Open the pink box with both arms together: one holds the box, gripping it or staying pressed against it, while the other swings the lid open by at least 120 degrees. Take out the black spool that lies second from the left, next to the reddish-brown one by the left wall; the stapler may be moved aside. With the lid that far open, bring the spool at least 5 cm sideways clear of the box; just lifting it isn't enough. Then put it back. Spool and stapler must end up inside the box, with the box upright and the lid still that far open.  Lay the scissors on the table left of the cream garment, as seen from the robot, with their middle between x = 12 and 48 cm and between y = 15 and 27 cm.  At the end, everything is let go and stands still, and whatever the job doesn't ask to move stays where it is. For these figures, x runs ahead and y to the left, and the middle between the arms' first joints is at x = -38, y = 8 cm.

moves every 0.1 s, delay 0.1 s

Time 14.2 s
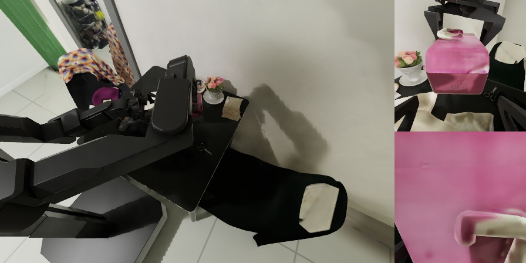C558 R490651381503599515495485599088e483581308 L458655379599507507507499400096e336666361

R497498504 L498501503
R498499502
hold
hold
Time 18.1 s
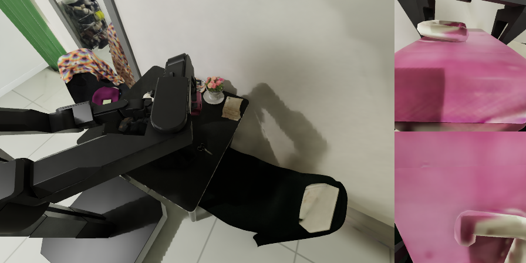C558 R489650382503599515494485599088e482581308 L475658382599508508508500400087e350654369

L500500500500500500475
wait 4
R500500500500500500514
R500500500500500500513
R500500500500500500512
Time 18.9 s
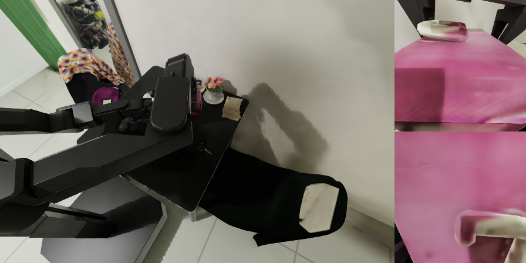C558 R489650383503599516494484599098e482580308 L475659382599509508508500400087e350654369

R500502498 L500497499
R500503498 L500496499
R500503498 L501495500
R500503498 L501495500
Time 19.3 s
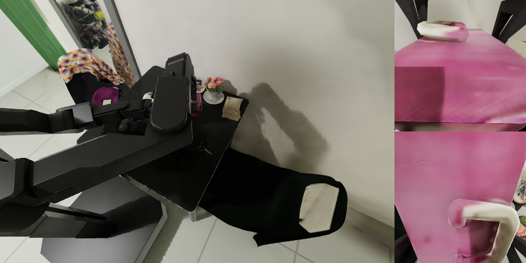C558 R489649383503599516494484599100e482580308 L475660381599510508508499400086e350655369

R500503499 L501496500
R500503499 L501496500
R500502499 L501496500
R500502499 L500497500
R500502499 L500497500
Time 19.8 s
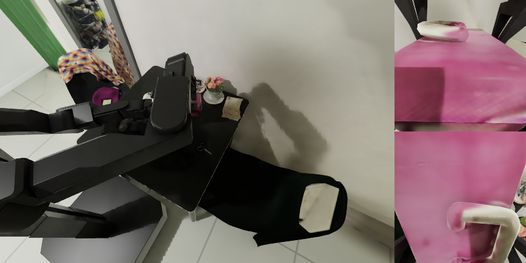C558 R489649383503599516494484599100e482580308 L475659381599509508508499400086e350655369

R500502499 L500498500
hold
hold
R499484500500500502500
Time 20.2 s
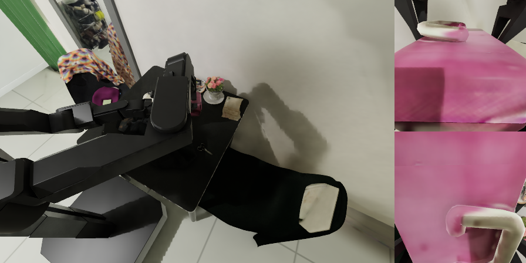C558 R489649383503599516494484599100e482579308 L475659381599509507507500400086e350655369

R498468499500499504500
R499459496502499504500
R497459492503499504500e500468485
R490481478502499505500e509485472
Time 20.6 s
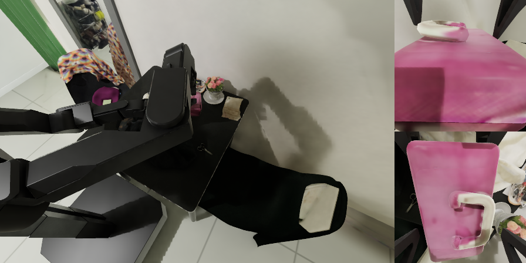C558 R485638382494599516493484598100e483574305 L475659381599509507507500400086e350655369

R493495466502500503500
R493508474503500505500
R494521486503499504500
R493523500e500503501
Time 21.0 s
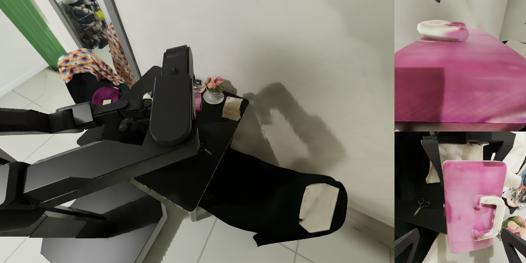C558 R484639374492598519494480598100e486572298 L475659381599509507507500400086e350655369

R494515506e496494509
R504505510
R500499521501501500500
R500496526503501499500
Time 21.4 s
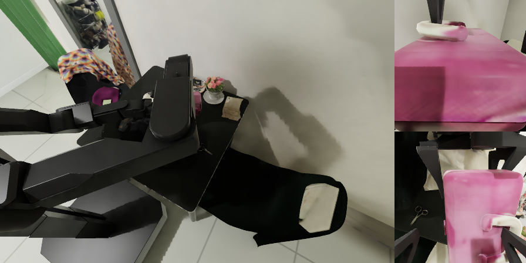C558 R481644378489598519494481598100e484573301 L474659382599510509509500400086e350655369

R500497525504500499500 L501497497
R500493523510500500500e498496503 L501497498
R501489521516501501500e505500489
R501474511518501502500 L501502500
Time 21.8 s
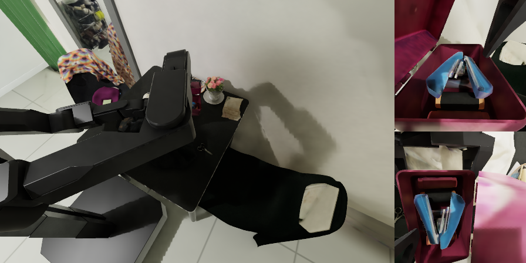C558 R480642389490594531492468594100e483573303 L475658381599508507507500400086e350655369

R504463502520502502500 L500503501
R503461502521501502500 L500503501
R499462505521499503500 L500503501
R498469509520499503500 L500503501
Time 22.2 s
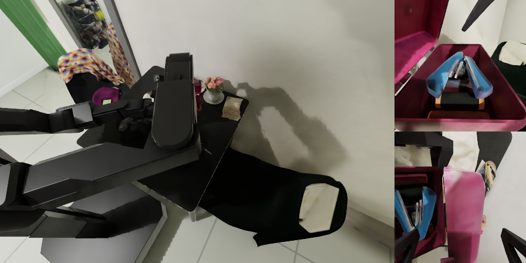C558 R481629393488582557494442582100e487574294 L475658381599508507507500400086e350655369

R499475509519500503500 L500503501
R500484510518501502500 L500502501
R500491510518501503500
R500493511518500503500
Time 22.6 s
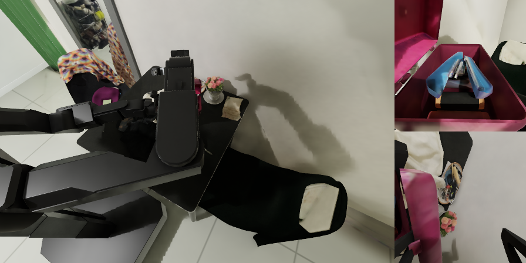C558 R480620399487564575495424564100e489576288 L475658381599509507507500400086e350655369

R503494511518500501500
R503498514516501501500
R503500517514501502500e501524504
R503501520504501501500
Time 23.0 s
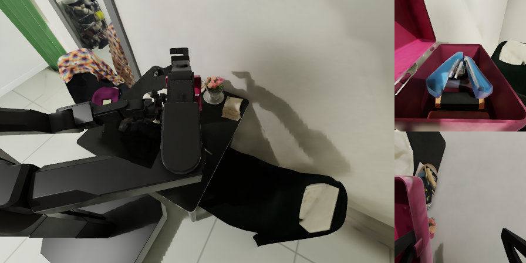C558 R479617406485542590496409541100e490583289 L475658381599509507507500400086e350655369

R501500524496501501500
R500498528490501500500
R503495527488501499500
R506501525486502498500
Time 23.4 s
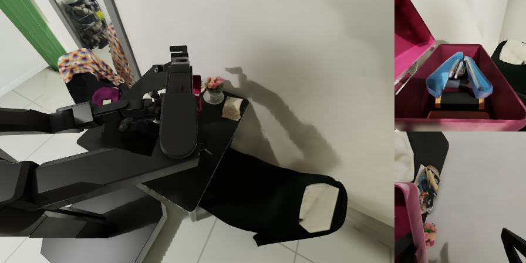C558 R477622415484555582496417555100e486583300 L475658381599509508508500400086e350655369

R507503523486503498500
R506505522487502498500
R506506521487502498500
R507508520487502498500
